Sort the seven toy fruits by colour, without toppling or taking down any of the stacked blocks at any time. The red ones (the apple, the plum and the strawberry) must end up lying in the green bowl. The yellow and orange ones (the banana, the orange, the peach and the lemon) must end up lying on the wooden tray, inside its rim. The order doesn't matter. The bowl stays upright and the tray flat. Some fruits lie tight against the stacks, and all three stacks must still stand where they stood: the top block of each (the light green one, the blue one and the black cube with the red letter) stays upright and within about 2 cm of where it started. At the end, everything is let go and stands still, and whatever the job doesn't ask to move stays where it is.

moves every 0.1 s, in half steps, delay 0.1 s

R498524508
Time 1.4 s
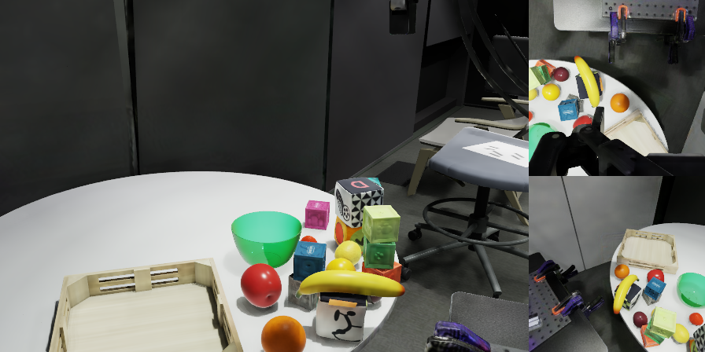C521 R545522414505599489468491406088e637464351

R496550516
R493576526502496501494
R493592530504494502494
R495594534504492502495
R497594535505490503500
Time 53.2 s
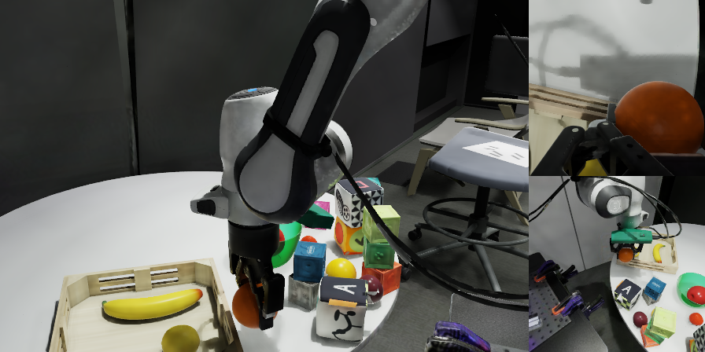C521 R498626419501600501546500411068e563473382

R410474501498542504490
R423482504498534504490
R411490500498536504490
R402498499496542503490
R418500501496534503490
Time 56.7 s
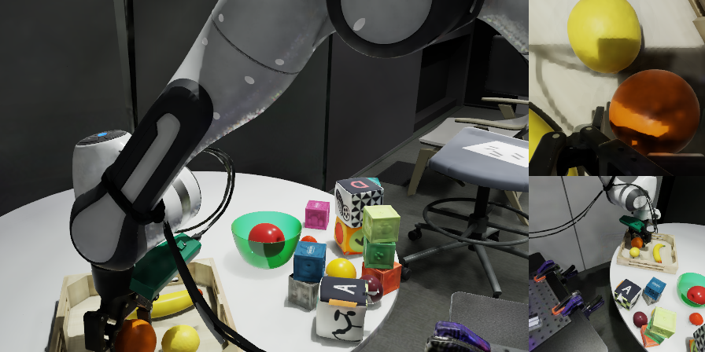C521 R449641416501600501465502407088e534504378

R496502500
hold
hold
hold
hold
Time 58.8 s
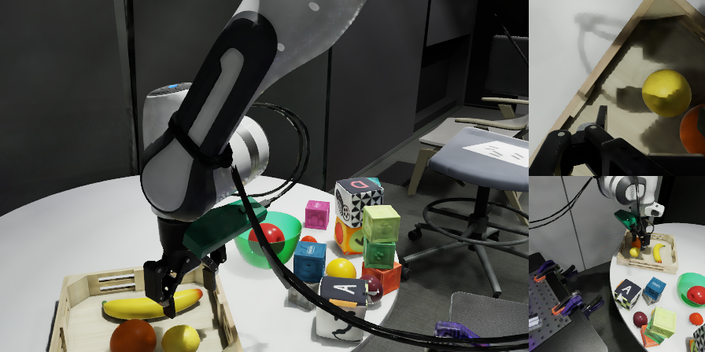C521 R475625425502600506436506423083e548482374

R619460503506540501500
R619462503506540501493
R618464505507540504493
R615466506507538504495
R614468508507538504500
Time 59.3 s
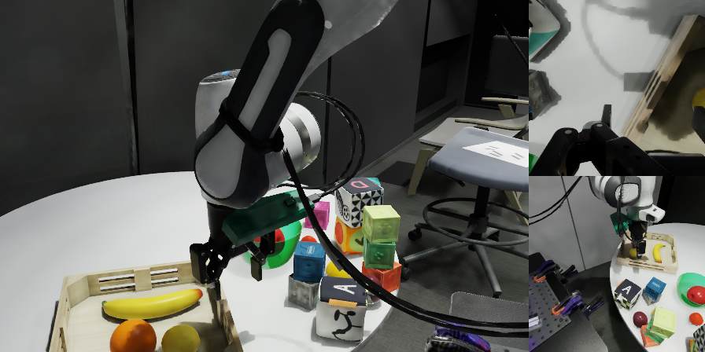C521 R493621430503600509420508440076e557475372

R613468509507538504500
R609470509507536504500
R607472508507536504500
R604474509504536505500
R603476508504536505500
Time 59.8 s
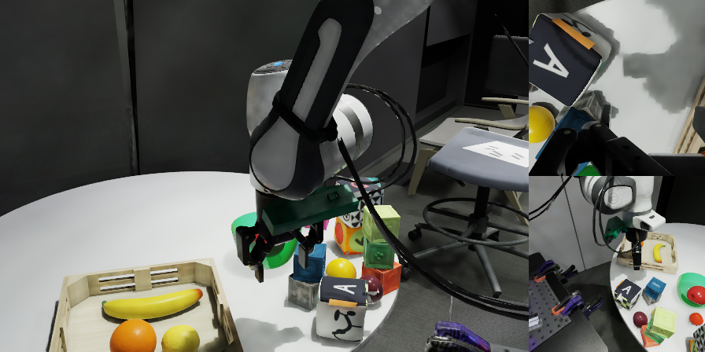C521 R511618437504599514409509459077e565469372

R602478510505536507500
R600478509505536507500
R598480508505536507500
R595486509504538509500
R590492510504538509500
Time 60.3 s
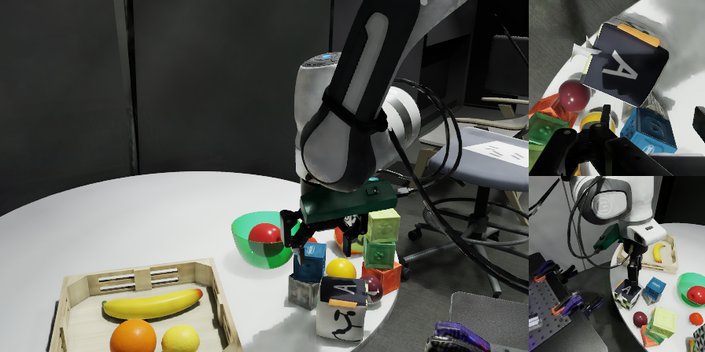C521 R530615445506598518402509480077e571466373

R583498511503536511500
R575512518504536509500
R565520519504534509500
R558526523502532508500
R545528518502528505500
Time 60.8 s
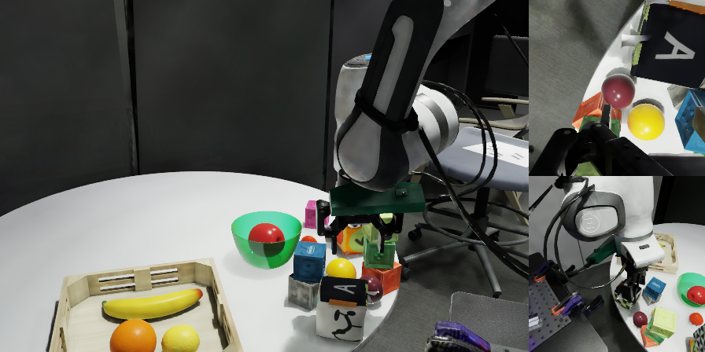C521 R544616453505598521400505501077e574465376

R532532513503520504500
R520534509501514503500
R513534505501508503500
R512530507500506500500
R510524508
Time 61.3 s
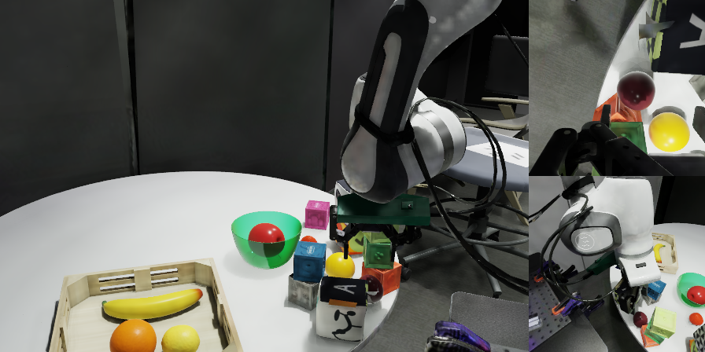C521 R549621456506598521401503512077e571468381

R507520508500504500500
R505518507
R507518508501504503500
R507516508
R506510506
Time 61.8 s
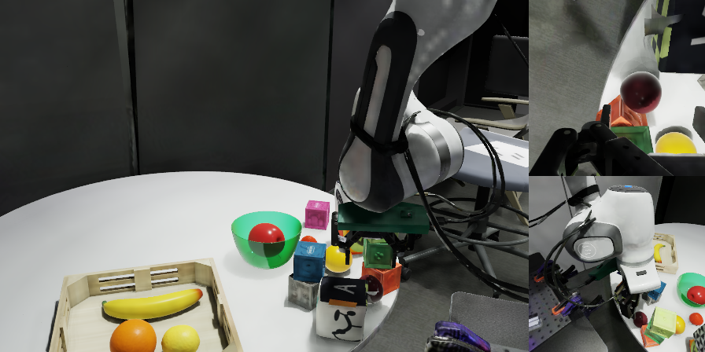C521 R550625457506598521401503515077e568470384

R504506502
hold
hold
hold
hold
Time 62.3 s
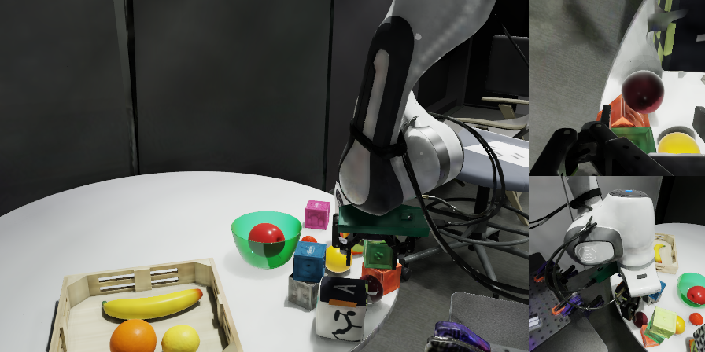C521 R551626458506597521401502515077e568471386

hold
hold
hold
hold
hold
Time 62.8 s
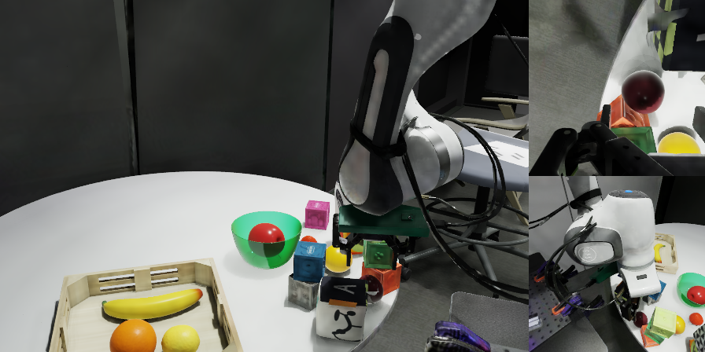C521 R551626458506598521401502515077e568472387

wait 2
R504526502502506501500
R505546507503508504500
R507552508504508502500
R509558512502506501500
R505554516
R499550518
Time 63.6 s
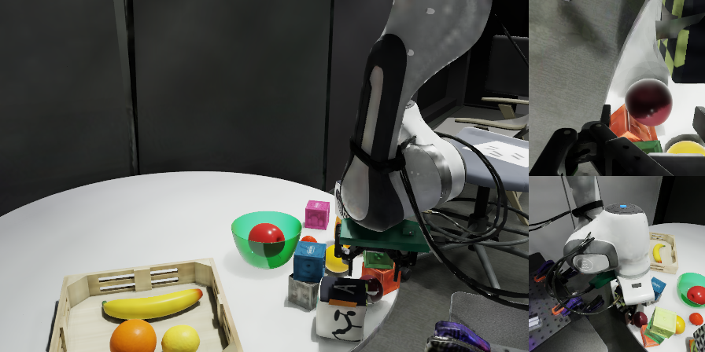C521 R552633458504597522402500519077e566475392

R497544519
R497538519
R496532516
R497530514
R496522511
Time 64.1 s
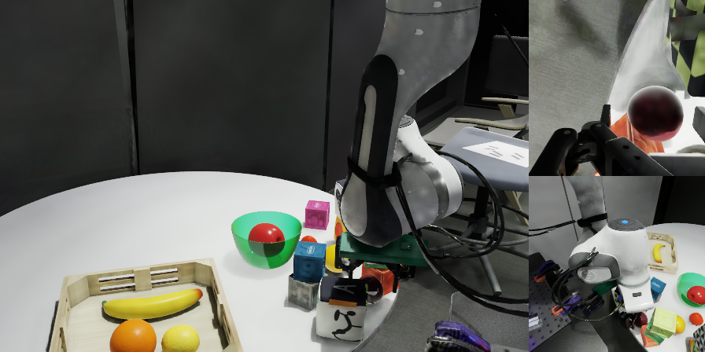C521 R552639460504597522402500520077e564480398

R496522511
R496522511
R496518511
R497516510
R496512507
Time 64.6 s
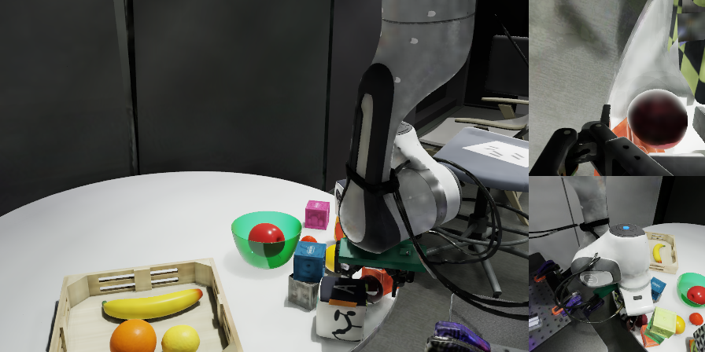C521 R552642460504597522402500520077e563482400

R496508507
R496508507
R496506507
R497506505
R498506504
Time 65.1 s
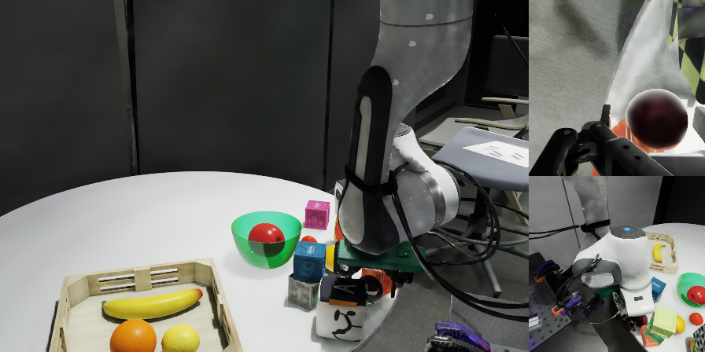C521 R552642461504597523402500520077e562483400

R499504502499500497460
R500502500498500499460
R501500498498500499460
R501500498498500499460
R499500497498500499460
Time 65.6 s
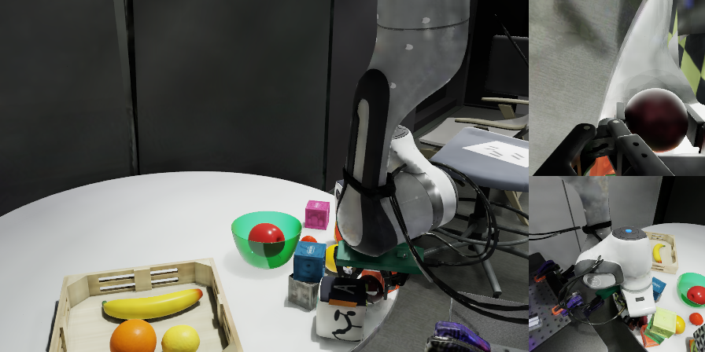C521 R552643462505597523402500520052e562484401

R502500496498500499460
R500500496498500499460
R500500496498500499460
R502500496
R502500496
R500500496
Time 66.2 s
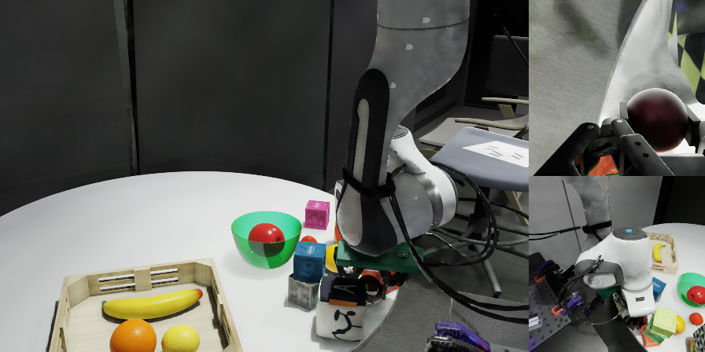C521 R552643462505597523402500520050e562484401

R502500496
R502500496
R502500496
R500500496
R495482493
R491466488
R479436484
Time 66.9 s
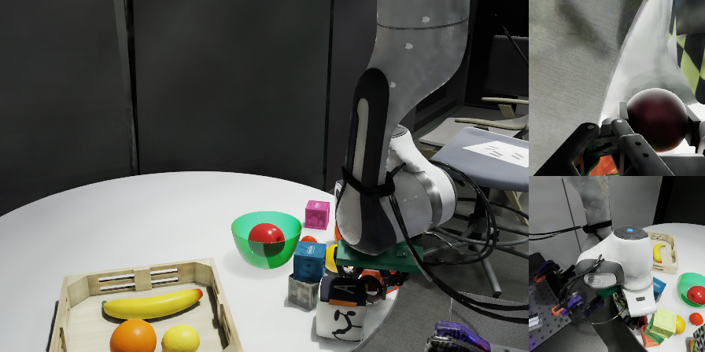C521 R552643461505597522402501519050e562483399

R471406482
R466378484502504505490
R461360483501506507490
R457350488497508510490
R453346490496508511490
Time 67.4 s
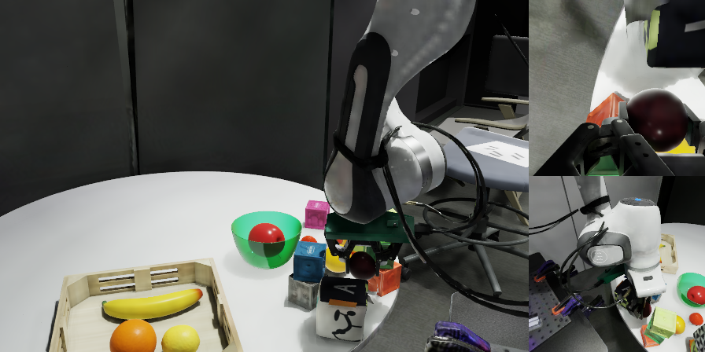C521 R547628461508597522402504518050e564474387

R447358494493508512490
R439374499493508512490
R421410503492510511490
R406442510492510511490
R399476522492512510490
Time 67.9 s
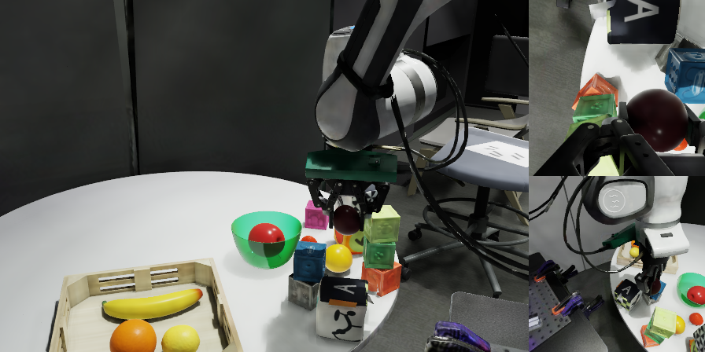C521 R538606461505598516402502520050e576464376

R394500536493512508490
R399518547494512506490
R407528566494510503490
R412532577494508503490
R415532586494508503490
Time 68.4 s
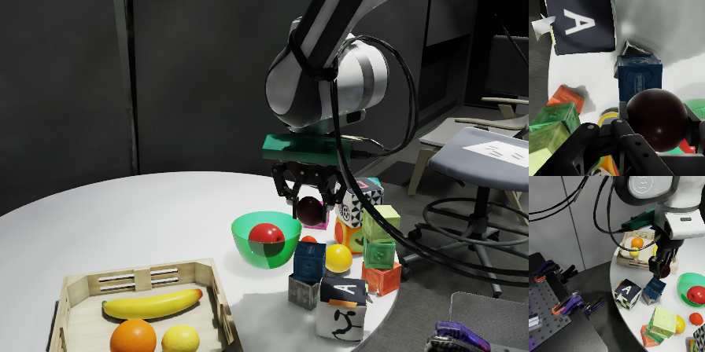C521 R521605464502600510404500527050e569468378

R415532593494508503490
R414532594493508505490
R415532593493508505490
R421532587493506505490
R430530578494506506490
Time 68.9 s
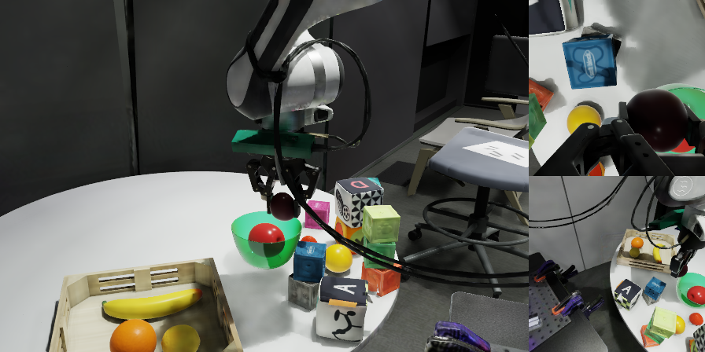C521 R510608476503600504405502532050e557479386

R438528568494504506490
R446524557496504507490
R453526545496502507490
R460530535498502508490
R465530526498502508490
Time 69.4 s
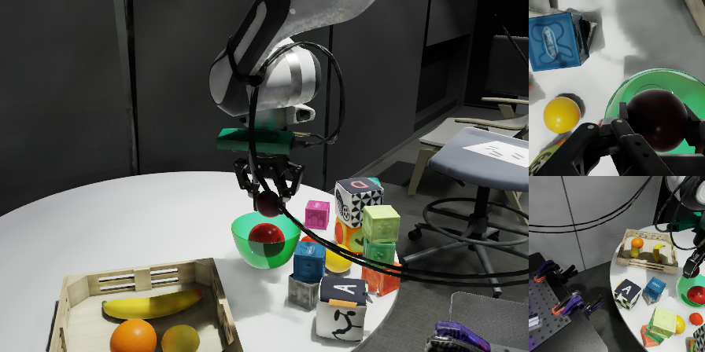C521 R504611485504600501406503534050e551487392

R469532524500502509490
R471530520500502509490
R471528520500500509490
R472526521500500509490
R473522520501500507490
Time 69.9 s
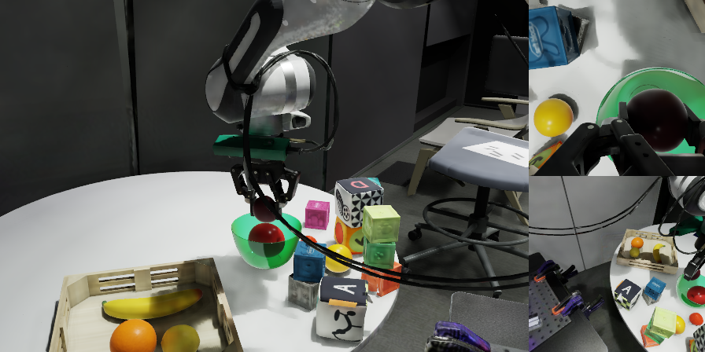C521 R503615487504600500406504534050e550491395

R474516518501502507490
R476514514500502509490
R477510513500502509490
R477510513500502509490
R478510511500502509490
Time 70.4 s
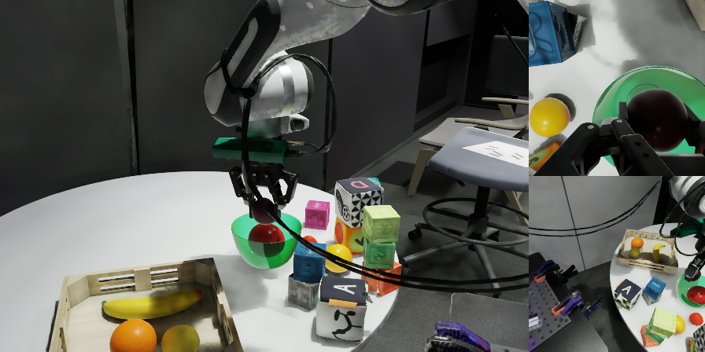C521 R502616488504600500406503534050e549492395

R483510511501500507490
R488508509
R493504508
R494502506
R498500504
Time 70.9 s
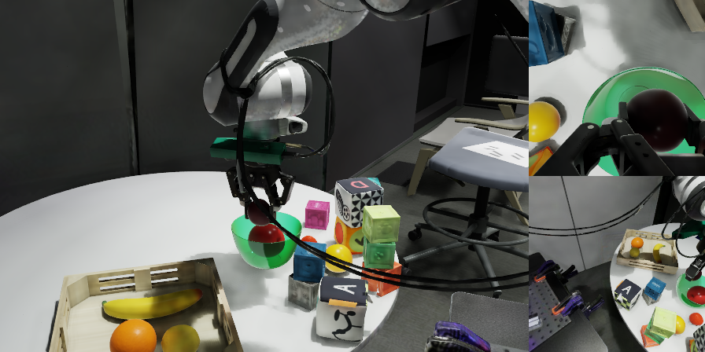C521 R500617489501600499406501535050e549494397

hold
hold
hold
hold
hold
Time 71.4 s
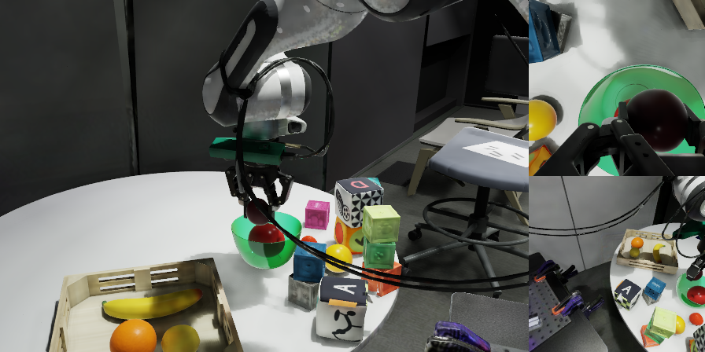C521 R499617489500600500406500534050e549494397

R502500496
R502500496
R502500496
R502500496
R505520498500490500490
R509538500500482500490
R509536500500484500490
R508542502498488499490
R503540504500494500490
R500536504
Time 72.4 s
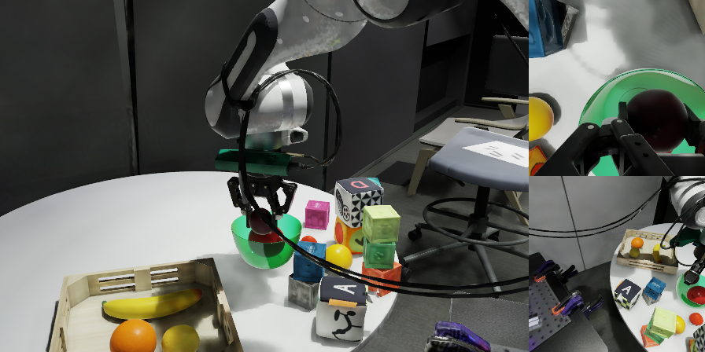C521 R501623489501600500404501527050e548496398

R497532505500496500490
R497528505
R494524506
R493520508
R492518510
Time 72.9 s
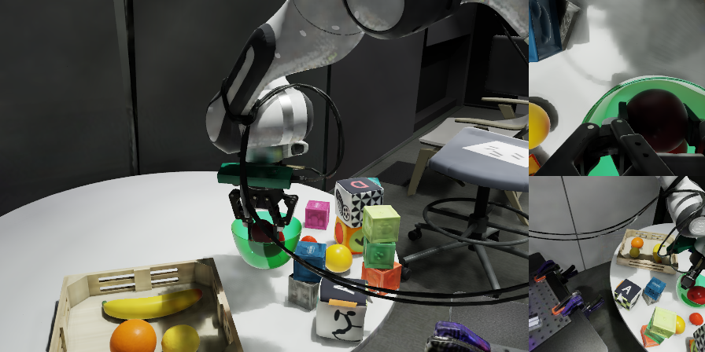C521 R501629488502600500403501525050e547499399

R492518510
R492514511
R492508511
R490504510
R490502510
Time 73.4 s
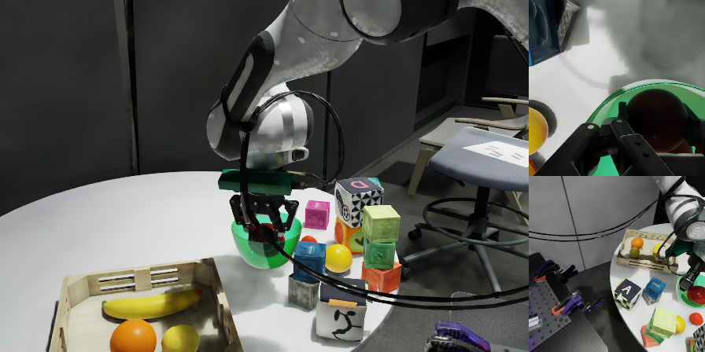C521 R502631488502600500403502525050e546500400

R490502510499500502514
R490502510499500502514
R492502510499500502514
R496502507499500502508
hold
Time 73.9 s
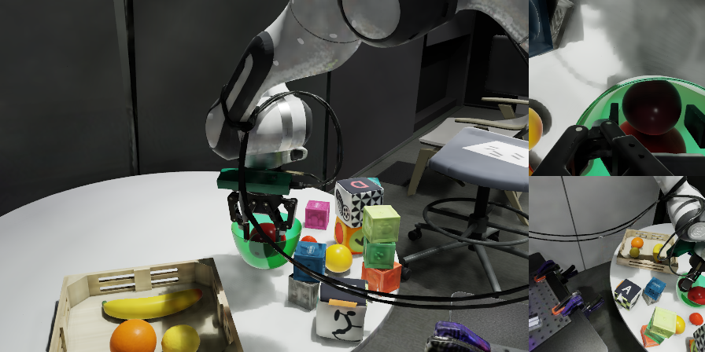C521 R500632489501600501403500525064e546501401

hold
R500500496
R500500496
R500498496
R502498496
R502498496
R502498496
R502498496
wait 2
R501472498
R501444498
R508426502500506500500
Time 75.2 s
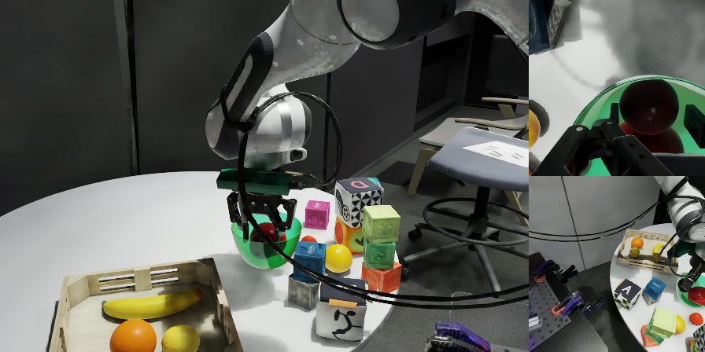C521 R500631489500600500403500525063e547501401

R516416504500512500500
R530432507500526500500
R544456508500538500500
R554476509500548500500
R560488508499554502500
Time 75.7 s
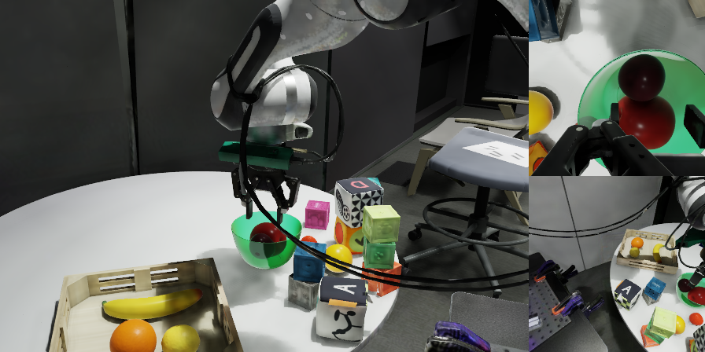C521 R502620493498600500406498535063e549496400

R559490509499556502500
R558488511498558504500
R557486513498558504505
R557488513497558505505
R559492514497558505506
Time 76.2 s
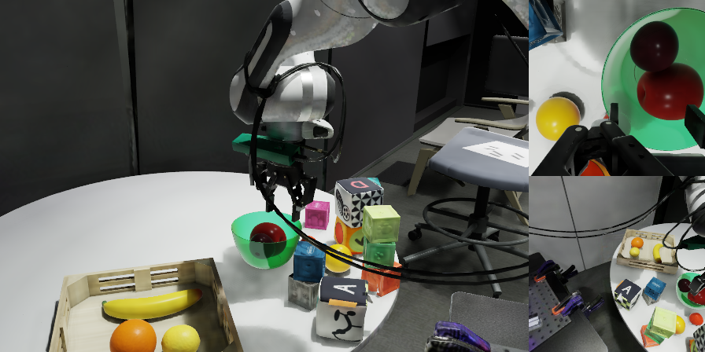C521 R512620498496600499422497563067e551495401

R559494514497558505500
R559500514497560505500
R559502514497560505500
R553510515498558504500
R547514514498554504500
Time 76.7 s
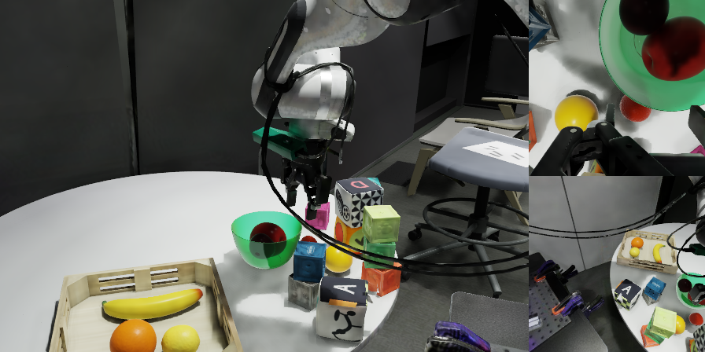C521 R521621502492600499447497585070e553495404

R535514510499542502500
R525520509500532500500
R517524507501524498500
R513526505502520496500
R511528506502518496500
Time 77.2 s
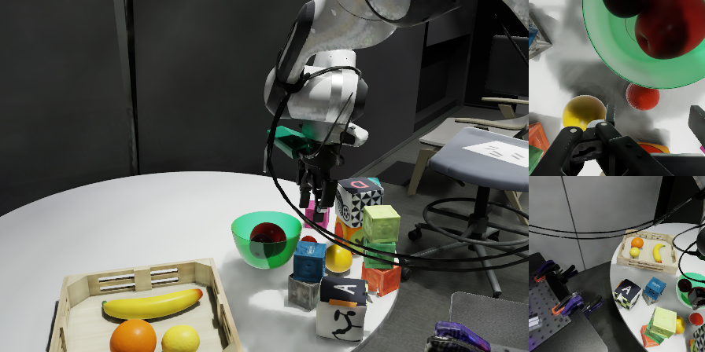C521 R526623503489599497465499594070e554495406

R509526509504516497500
R507526513504516497500
R508524515505516498500
R505518516505512498500
R505514516505510498500
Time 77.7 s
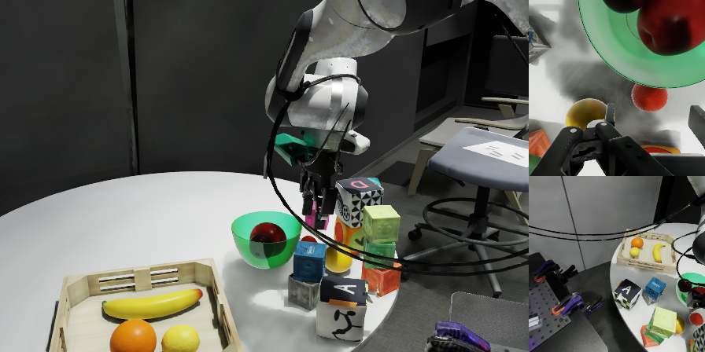C521 R527627503490599497470500595070e553497406

R503508515505510498500
R500506516505508498500
R500506516505508498500
R500506512504506500500
R502504508
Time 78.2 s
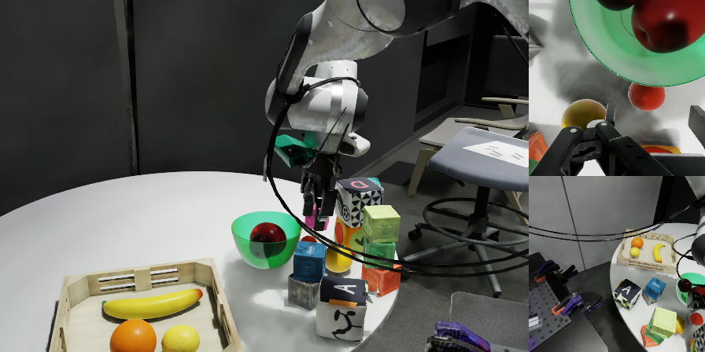C521 R527628504490599499473499596070e553498407

R503502504
hold
hold
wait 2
R496524498
R494546499
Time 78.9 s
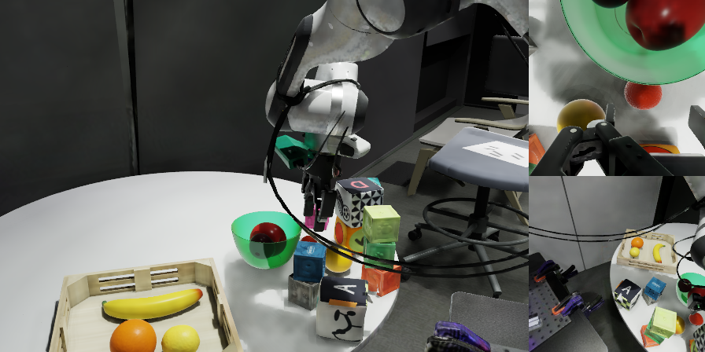C521 R527628505490599500474498597070e553499407

R494550499
R495554502
R495550504
R494542506
R496536507
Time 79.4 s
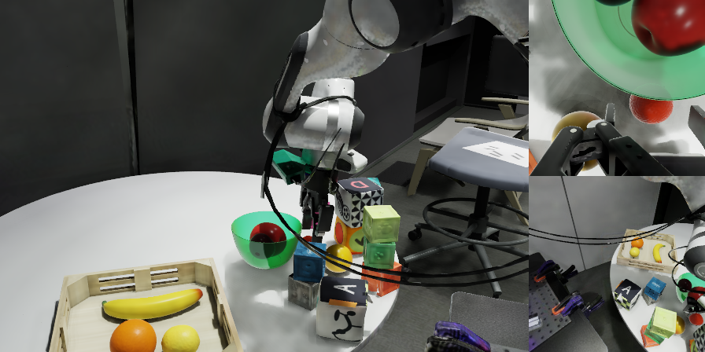C521 R526637504490600499475498597070e552503409

R496528507
R496524507
R497520505
R495520504
R495520504
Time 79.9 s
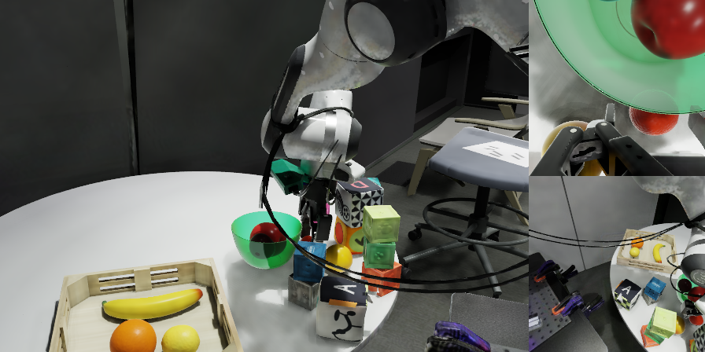C521 R526641504490600499475498597070e551506411

R498516504
R498512504
R500506504
R500504504
R500502504
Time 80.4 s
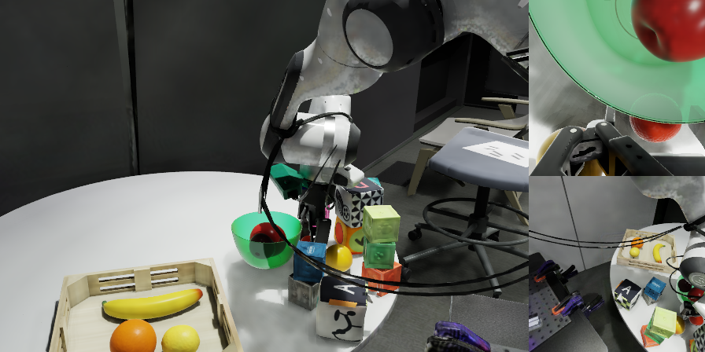C521 R526644504490600499475498597070e551508411

hold
hold
R500504500500496500460
R500502500500498500460
R500502500500498500460
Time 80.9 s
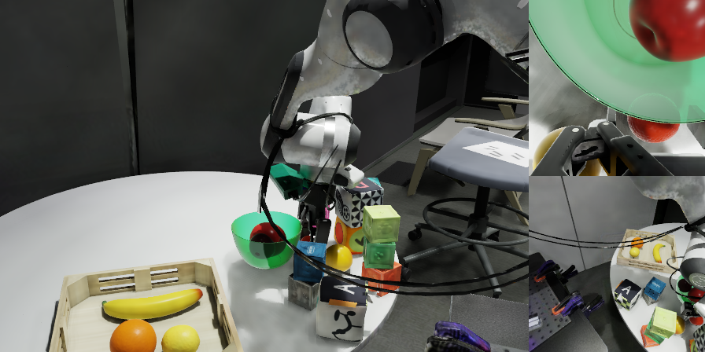C521 R526644505490599500475498597063e551509412

R500500500500498500460
R500500500500500500460
R501500498500500500460
R501500498500500500460
R505480498500500500460
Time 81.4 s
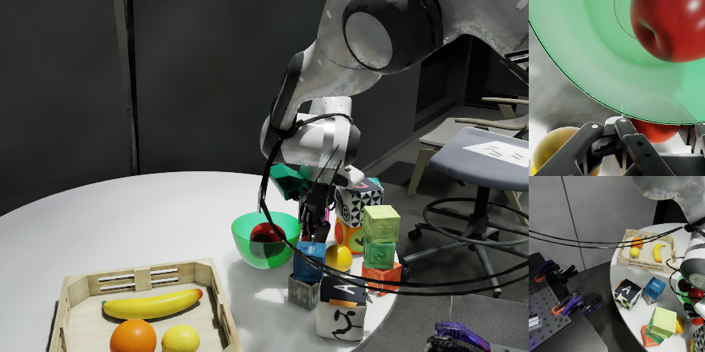C521 R525644505490599500474498596045e551509412

R509460496
R517432493
R522406489499502497490
R532384467497504496490
R541372445495506493490
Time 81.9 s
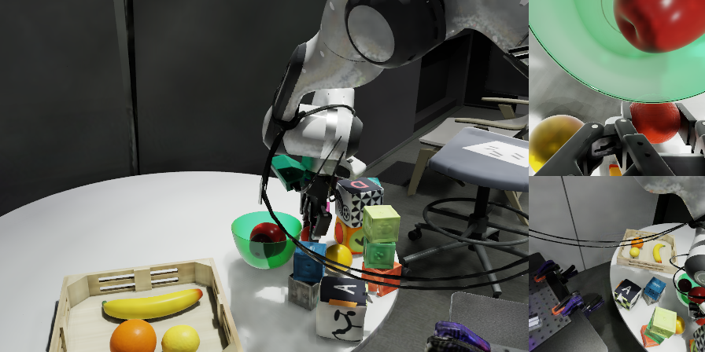C521 R527638508489599502474495597045e551505410

R537378420494516490490
R529390404492524489490
R503410399490534490490
R479428400490542490490
R466450416490548490490
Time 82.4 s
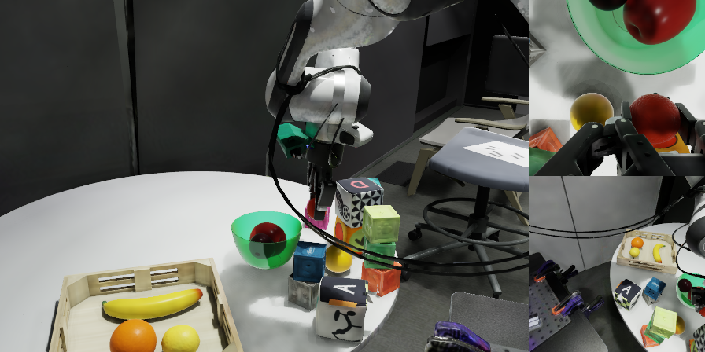C521 R528620502493600504484495599045e552493401

R462464432490550490490
R464480453490552490490
R468486471491550491490
R481490485494538490490
R483492498495532488490
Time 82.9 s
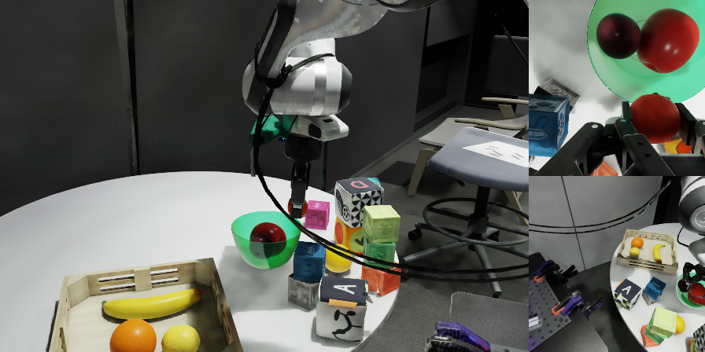C521 R518615493495600501512499599045e549490393

R485496503495526488490
R484496505497524489490
R492496502497518489490
R497500501497514489490
R501504498497512489490
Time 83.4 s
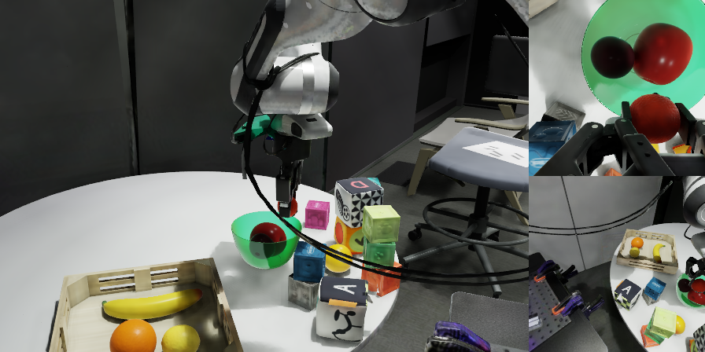C521 R513615494496600501524500597045e547493393

R501508498499512490490
R501510498498512492490
R499510497498512492490
R499506497497510494490
R498500495497508494490
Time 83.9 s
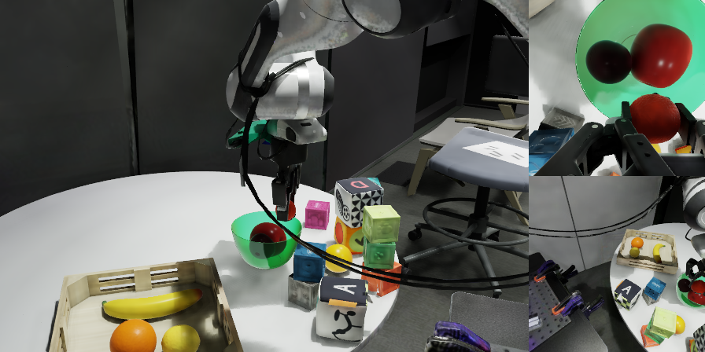C521 R512618495498600501528500596045e545496394

R499496493496506495490
R501494494497506496490
R502492492497506496490
R502492492497506496490
R502492492497506496490
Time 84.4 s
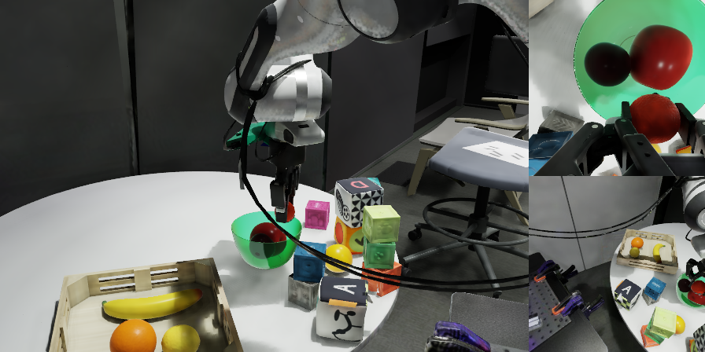C521 R512619495499600501529500596045e545497394

R505492496
R506494497
R505496498
R504498497
hold
